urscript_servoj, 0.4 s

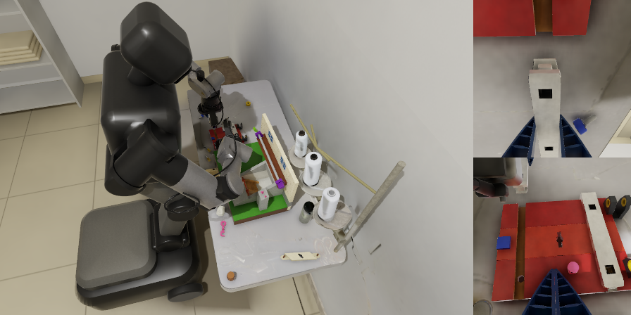R joints -45 -17 72 -76 115 -31 55, 268 187 24, 1 73 -69, 100 0 1, 0. L joints -15 66 -45 -117 -140 -84 -54, 221 379 32, -1 27 -96, -100 -5 -1, 21. Camera 115 -677 1085, 14 58 -80, 97 -23 0
servoj([-0.7918, -0.2996, 1.2520, -1.3284, 2.0130, -0.5464, 0.9570]) # right
rq_move(255) # right
servoj([-0.2674, 1.1598, -0.7827, -2.0418, -2.4430, -1.4610, -0.9378]) # left
rq_move(203) # left

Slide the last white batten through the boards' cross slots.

servoj([-0.7914, -0.3042, 1.2591, -1.3245, 2.0192, -0.5577, 0.9645]) # right
servoj([-0.2925, 1.1389, -0.8340, -2.0003, -2.4520, -1.4273, -0.9477]) # left
rq_move(255) # left
